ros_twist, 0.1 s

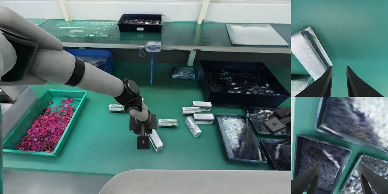R 338 -420 140, -1 0 -100, 97 25 -1, 55. L 378 74 71, 0 -1 -100, -3 100 -1, 21. Base. Camera 65 61 614, 70 1 -72, 1 -100 0

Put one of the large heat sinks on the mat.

right_twist: {linear: {x: 0.000, y: 0.000, z: 0.000}, angular: {x: 0.00, y: 0.00, z: 0.00}}
right_gripper: {position: 0.056}
left_twist: {linear: {x: -0.001, y: -0.108, z: 0.077}, angular: {x: 0.00, y: -0.04, z: 1.05}}
left_gripper: {position: 0.025}
cmd_vel: {linear: {x: 0.000, y: 0.000}, angular: {z: 0.00}}
